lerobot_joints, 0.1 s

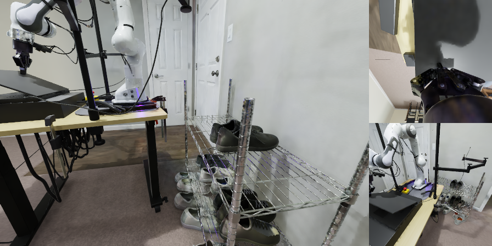R joints 144 9 25 -128 -4 152 -10, -600 108 232, -29 1 -96, 2 -100 -2, 0. Camera -47 -1039 217, 34 88 -33, 93 -36 -1
{"j1.pos": 144.4, "j2.pos": 8.7, "j3.pos": 24.8, "j4.pos": -128.0, "j5.pos": -3.5, "j6.pos": 151.7, "j7.pos": -9.8, "grip.pos": 0}

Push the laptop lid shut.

{"j1.pos": 146.6, "j2.pos": 20.3, "j3.pos": 21.7, "j4.pos": -120.9, "j5.pos": -10.4, "j6.pos": 154.3, "j7.pos": -4.6, "grip.pos": 0}
